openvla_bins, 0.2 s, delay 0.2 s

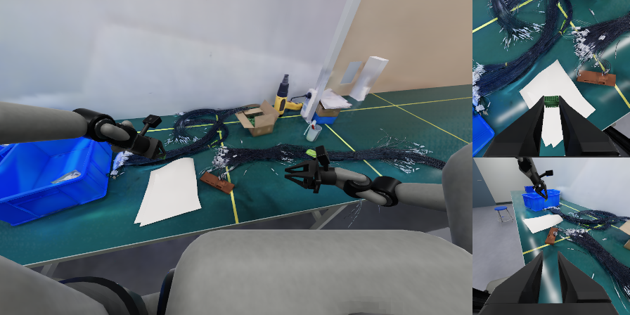R 178 54 513, -94 -3 34, 26 -70 67, 25. L -290 -19 575, 18 23 96, 94 24 -23, 24. Base. Camera 592, 0 -69 -72

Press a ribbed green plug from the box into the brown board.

128 128 128 128 128 128 73 128 128 128 128 128 128 0 125 129 128
